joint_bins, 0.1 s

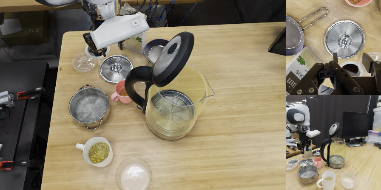R joints 22 7 -2 -134 6 141 -99, 484 182 110, -1 5 -100, -92 -40 -1, 54. Camera 554 -244 623, 3 45 -89, 100 -6 0

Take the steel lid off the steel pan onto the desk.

128 128 128 128 128 128 128 153
